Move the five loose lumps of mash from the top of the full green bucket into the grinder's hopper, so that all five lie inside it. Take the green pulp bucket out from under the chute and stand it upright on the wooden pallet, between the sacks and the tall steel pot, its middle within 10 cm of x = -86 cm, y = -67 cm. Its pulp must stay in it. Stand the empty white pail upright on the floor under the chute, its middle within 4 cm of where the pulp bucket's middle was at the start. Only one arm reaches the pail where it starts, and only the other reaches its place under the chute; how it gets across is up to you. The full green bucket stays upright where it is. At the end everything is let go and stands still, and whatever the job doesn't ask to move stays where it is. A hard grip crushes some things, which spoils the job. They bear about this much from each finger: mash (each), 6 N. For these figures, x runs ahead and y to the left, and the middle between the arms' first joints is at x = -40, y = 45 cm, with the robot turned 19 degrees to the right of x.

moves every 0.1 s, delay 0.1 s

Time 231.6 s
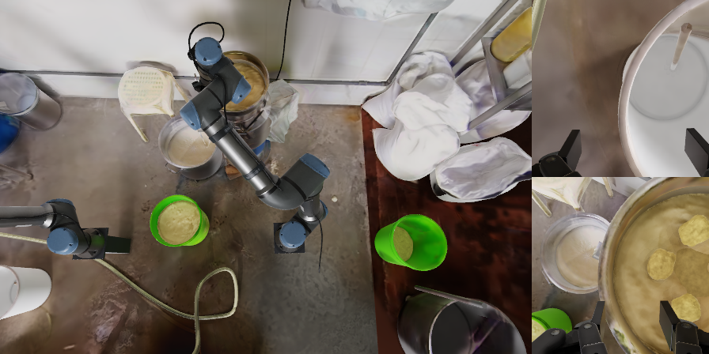C573 R448736413484595527589502547049 L145880240498600492484491402088

hold
hold
L499507500500500500467
L498512500500500500467
L497517500500500500468
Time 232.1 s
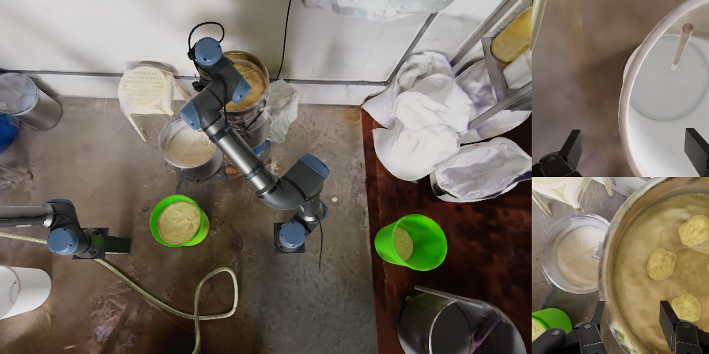C573 R448736413484595527589502547049 L144882240498600492484491402071

L498517501500500500484
L497517501
L497516500
L498513501
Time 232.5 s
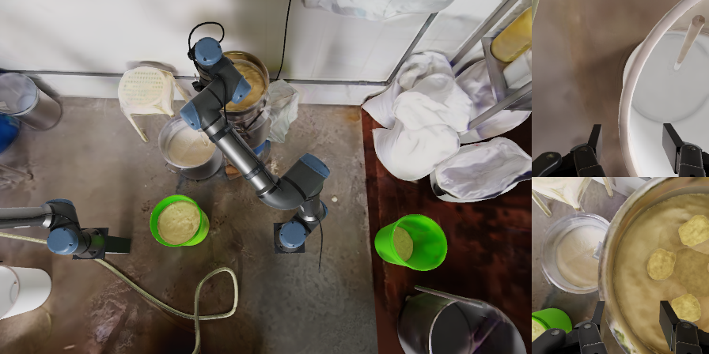C573 R448736413484595527589502547049 L144887240498600492485491402055

L498513500500500500483
L499513499500500500483
L499517499500500500484
L499516498
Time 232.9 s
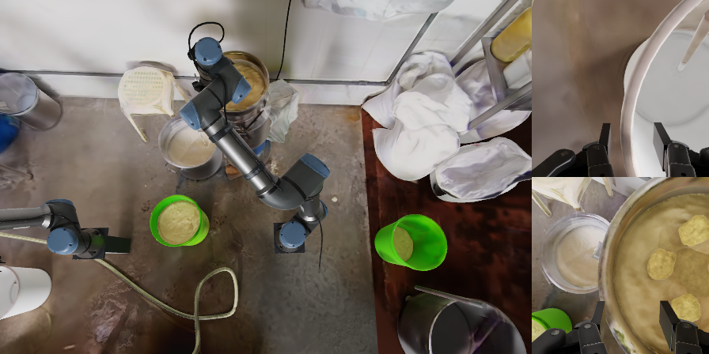C573 R448736413484595527589502547049 L143893240498600492485491402038

L500517499
L500516498
L500513499
L500511499
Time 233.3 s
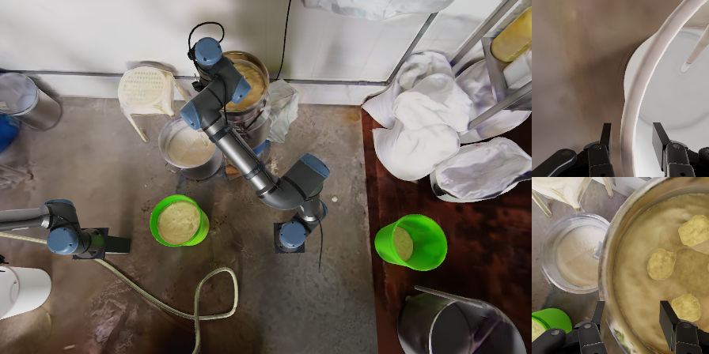C573 R448736413484595527589502547049 L143898239498600492485491402038

L500509499
L500508499500500500494
L499505499500500500494
L499502500500500500463
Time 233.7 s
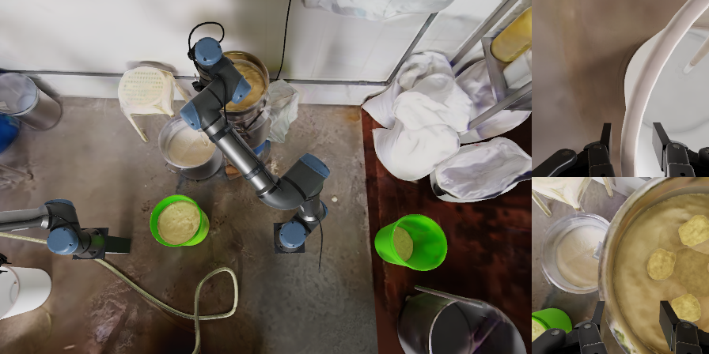C573 R448736413484595527589502547049 L143901239499600492485492402035

L499500500500500500468
L500500500500500500469
L500500500500500500485
L500500500500500500486
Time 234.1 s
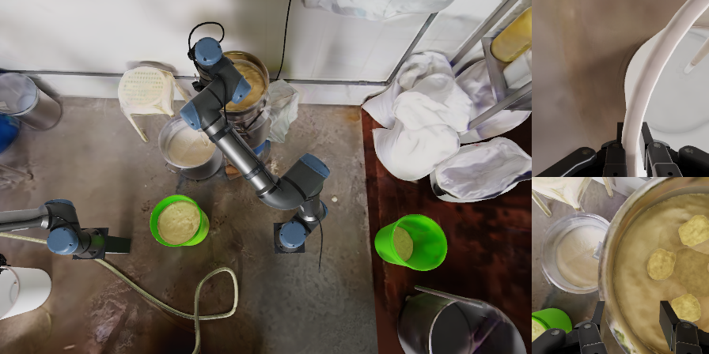C573 R448736413484595527589502547049 L143902239499600492485492402014

L500500500500500500486
L500500500500500500486
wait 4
L500497499495500501490
L499494498490500501490
L501488498487500502490
L501484498487500502490
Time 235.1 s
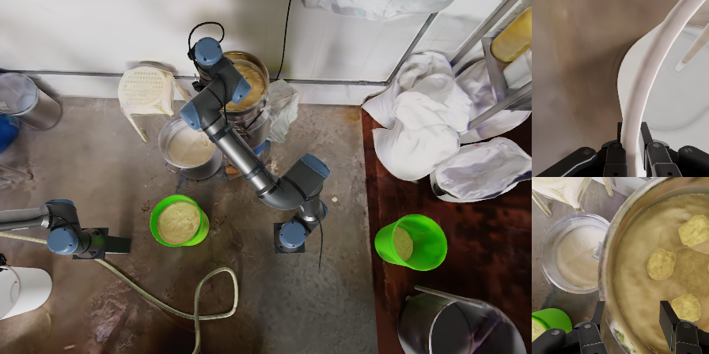C573 R448736413484595527589502547049 L143900238498598482485482403013

L504482500492500502490
L505483502496500501490
L510479505
L514475507
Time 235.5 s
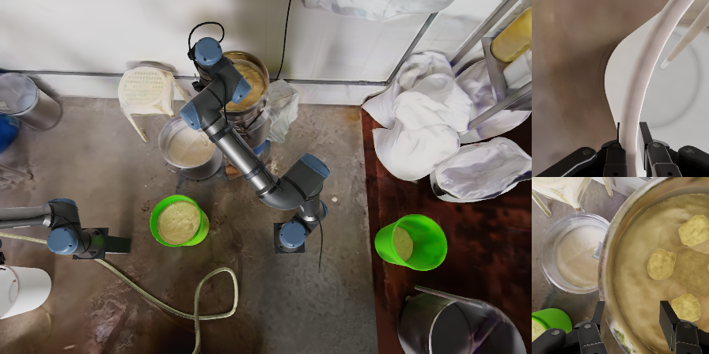C573 R448736413484595527589502547049 L145894239497597476485476404013

L520466509
L523462509
L531455505499496500490
L536452500499492500490
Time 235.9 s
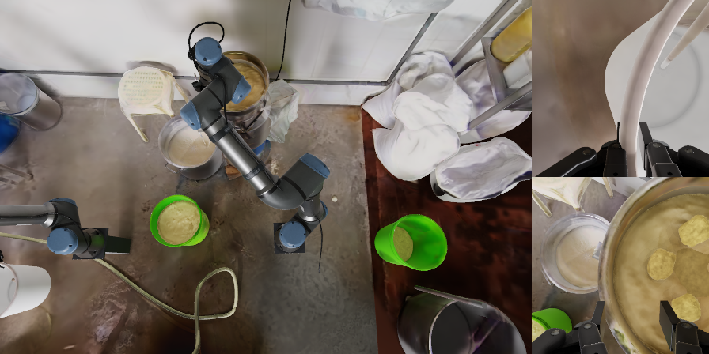C573 R448736413484595527589502547049 L152884242497597476485476404013

L543452491499486501490
L544455486500484501490
L547458482500482501490
L547458481500481500490
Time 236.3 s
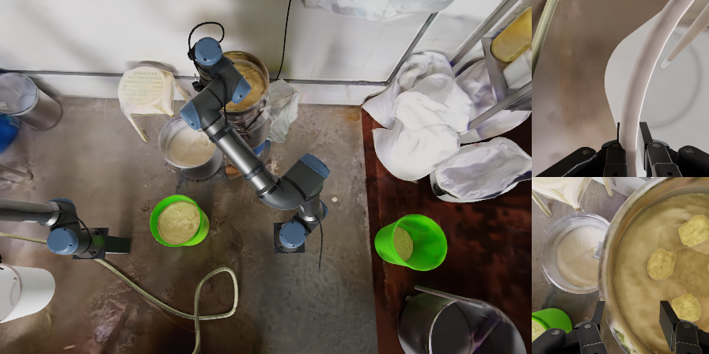C573 R448736413484595527589502547049 L167867239501597475501475403013

L547459480500481500490
L546459480500481500490
L546459481499481500490
L547459481499481500490
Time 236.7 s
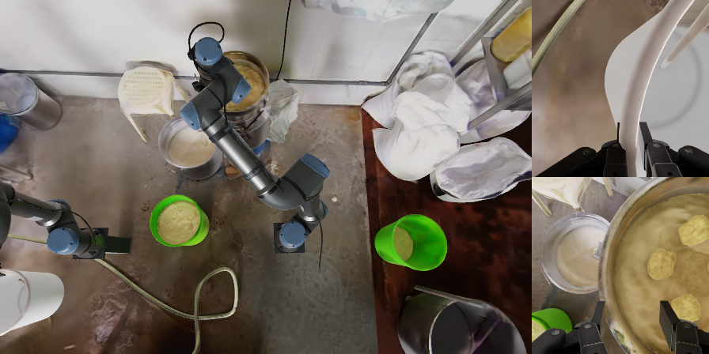C573 R448736413484595527589502547049 L186851232507597477527475407013

L547459481499481500490
L547459480500481501490
L546458481499481501490
L546459481500481501490
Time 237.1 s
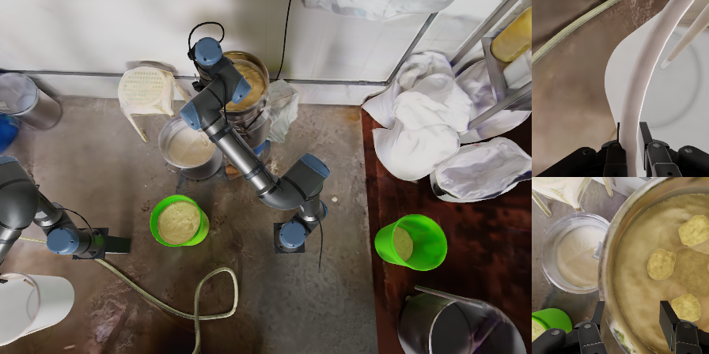C573 R448736413484595527589502547049 L201838226512597478546475415013

L545458481499481500490
L546458480500481500490
L546458480499481500490
L547459480500481500490
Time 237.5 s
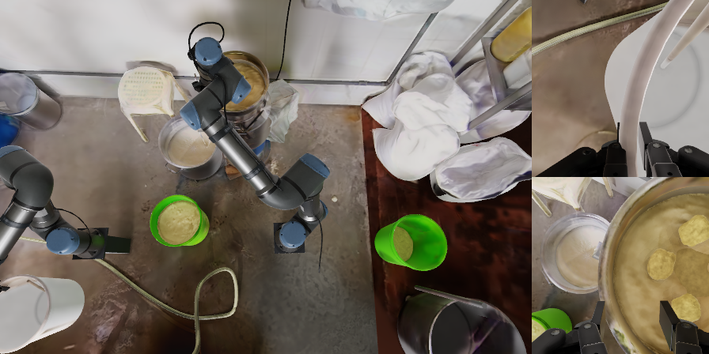C573 R448736413484595527589502547049 L220822218517597483567475430013

L547459481499481500490
L547458481499481500490
L547458481499481500490
L547458481500481500490
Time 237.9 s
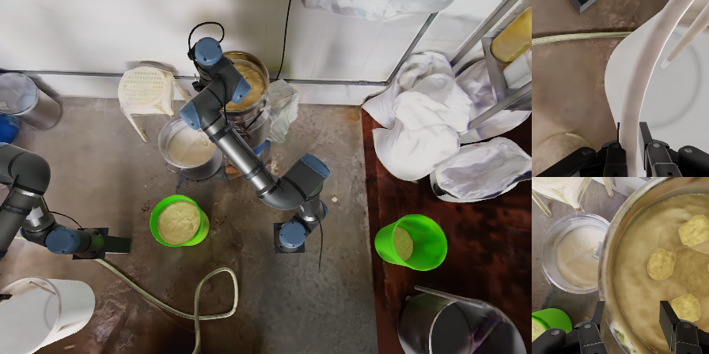C573 R448736413484595527589502547049 L235809213521597486580475446013

L547459481500481500490
L547459481499481500490
L547459481499481500490
L547459482500481500490
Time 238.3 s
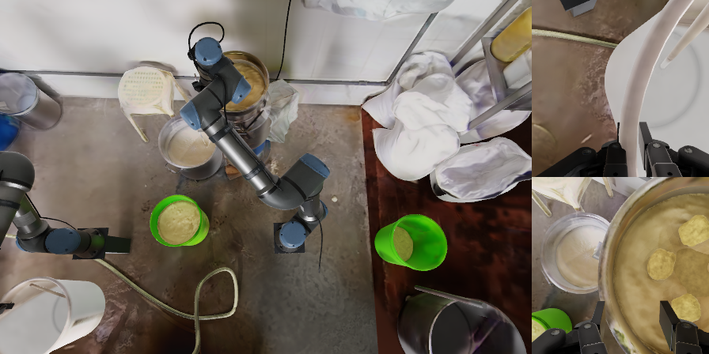C573 R448736413484595527589502547049 L254793205524597492592475469013

L547459482500481500490
L547459481500481500490
L547460481500481500490
L546459481500481500490
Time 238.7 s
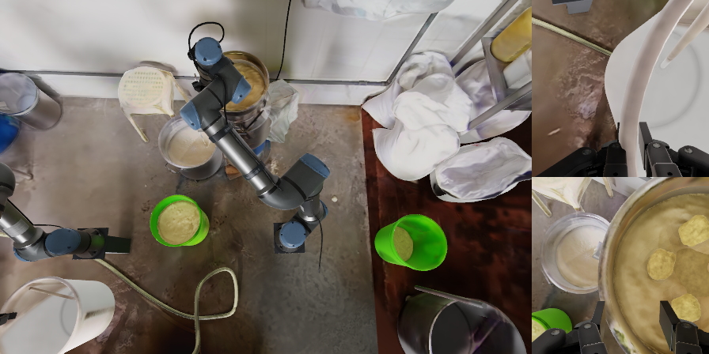C573 R448736413484595527589502547049 L271778198525597498597475492013

L547459482500481500490
L547459482499481500490
L544463483500482500490
L539466484500484500490
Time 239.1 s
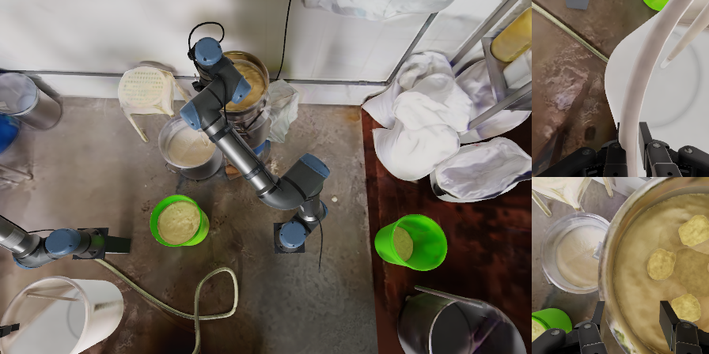C573 R448736413484595527589502547049 L286766193524597503596475512013

L532472487500487500490
L528476490500489499490
L520483493500492499490
L516486494500494499490
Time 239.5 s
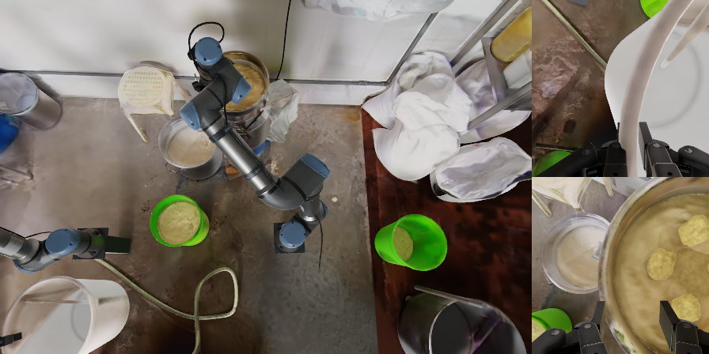C573 R448736413484595527589502547049 L298755188524597508593475528013

L513489495499495500490
L513488495500495500490
L508492497500497500490
L504496499
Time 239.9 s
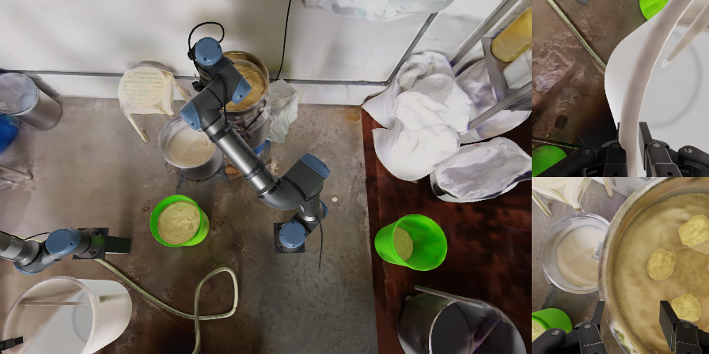C573 R448736413484595527589502547049 L302752186523597509591475533013

hold
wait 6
L505501499
L519504494500498500490
L541509489500495500490
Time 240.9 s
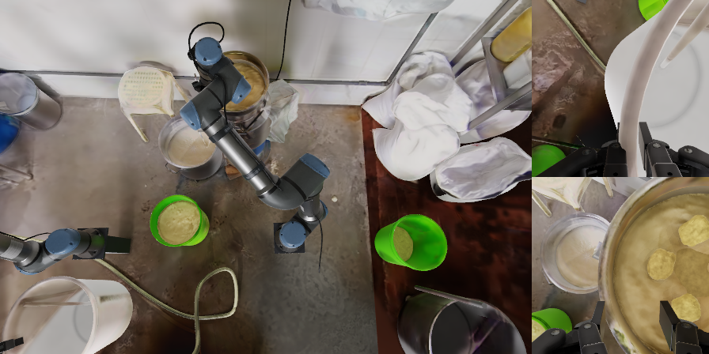C573 R448736413484595527589502547049 L304752186524597509591475534013

L566516487500493501490
L589520490499491501490
L609526498499490501490
L625532512500488501490
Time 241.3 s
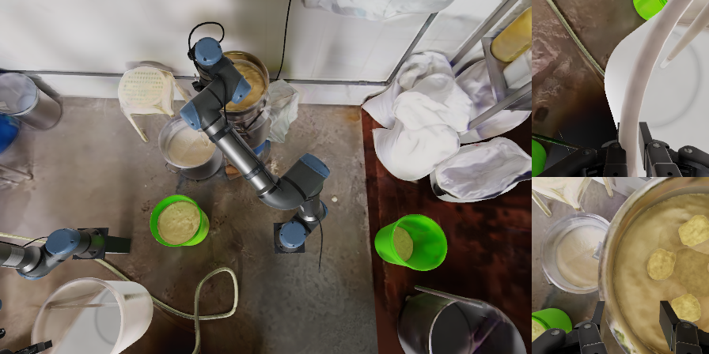C573 R448736413484595527589502547049 L328757182522597510587476542013

L636537530500487501490
L642542551500486501490
L592527539500491500490
L590530552500492500490
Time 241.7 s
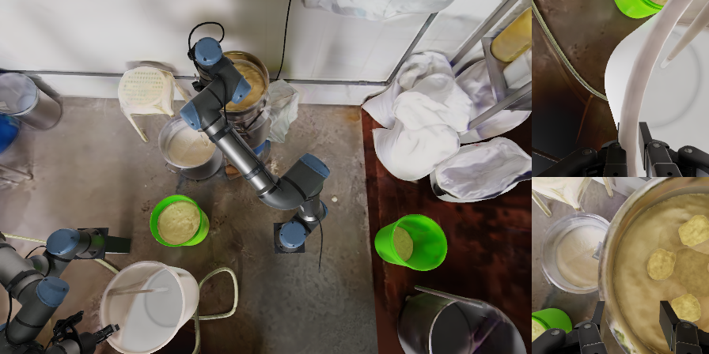C573 R448736413484595527589502547049 L381772197519597514579476557013

L595534570500491499490
L586531566500491499490
L573532573500491500490
L570536585500492501490
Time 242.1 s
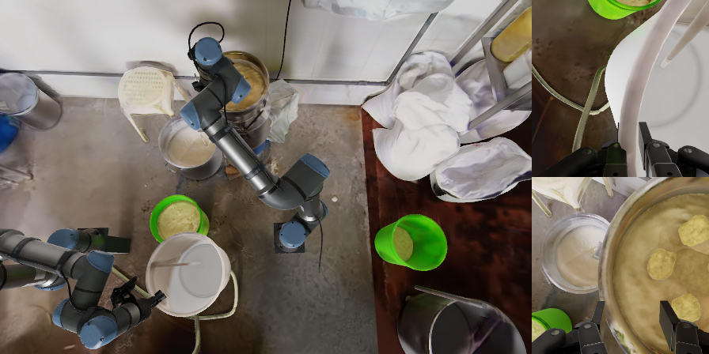C573 R448736413484595527589502547049 L405781216519597516573476563013

L563532579500492500490
L550528576500493499490
L543529578500493499490
L549536603501492500490
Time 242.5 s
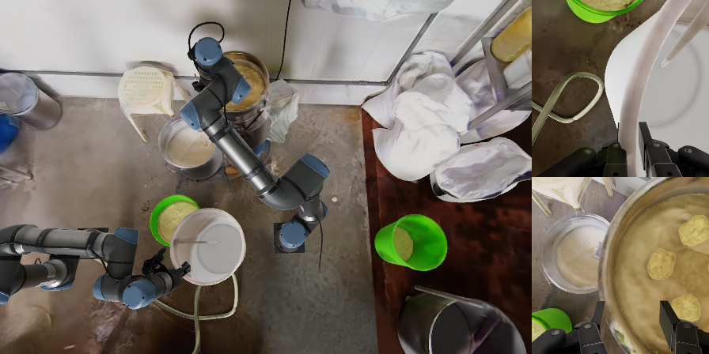C573 R448736413484595527589502547049 L426792244517597518567475570013

L532529577500494500490
L518518549500496500490
L508507521
L502503504
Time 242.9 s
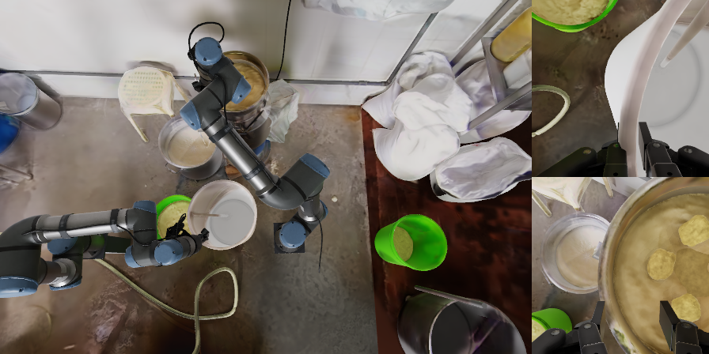C573 R448736413484595527589502547049 L437802271516597519561475575013

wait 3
R499501496500499499500
R498506483498496499500
R498512464496491498500
R499520445494486497500
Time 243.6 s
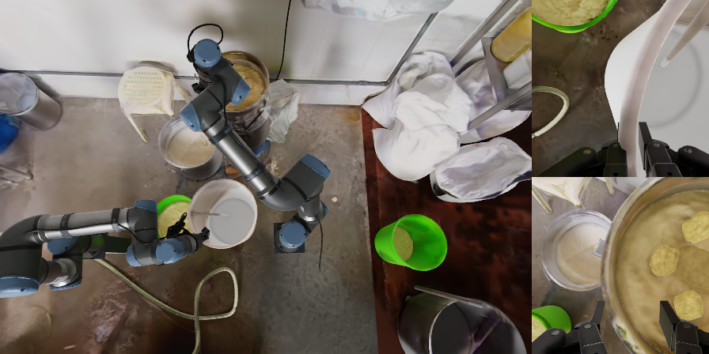C573 R448737410484595525587502549049 L438802271516597519561475575013

R501526430493481496500
R505533418491479496500
R512539410490477496500
R519546406490476496500
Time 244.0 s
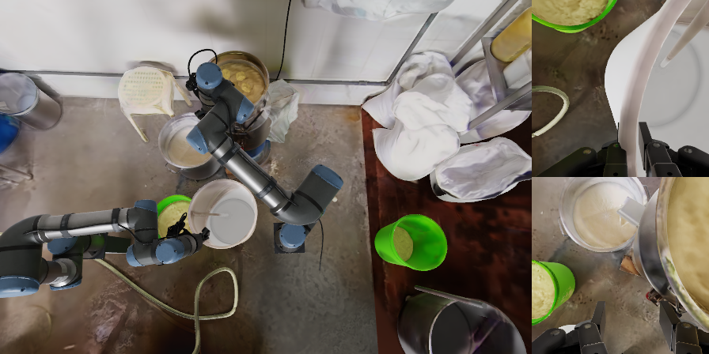C573 R449747384484598512574504567049 L438802271516597519561475575013

R525551406490475496500
R530553411490476496500
R533553419490479496500
R534551429491481496500
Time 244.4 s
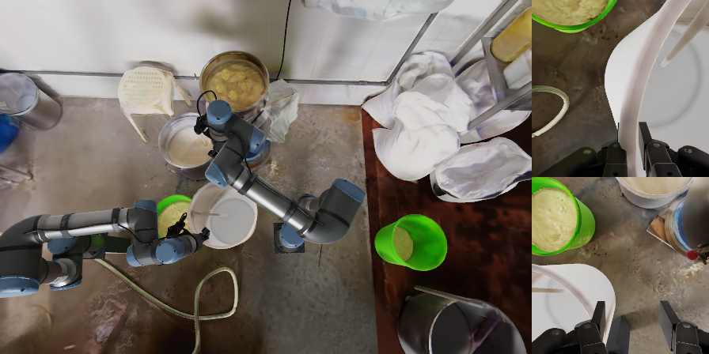C573 R460768348489599493548511587049 L438802271516597519561475575013

R531545441492484497500
R525536457494487498500
R516523474497492499500
R507510489499497500500
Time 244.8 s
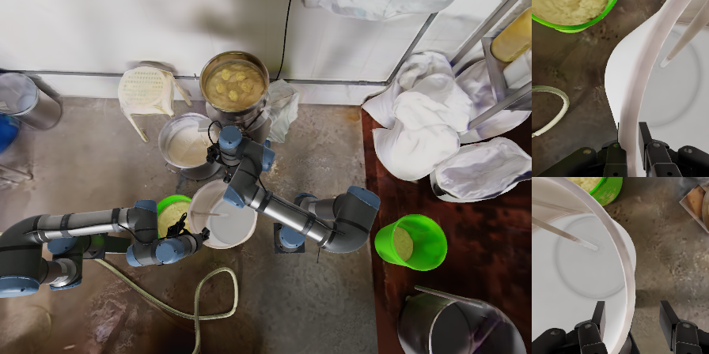C573 R469780331494599484535517592049 L438802271516597519561475575013

R501502497
hold
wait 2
R498506500498500500495
R496512501497500501495
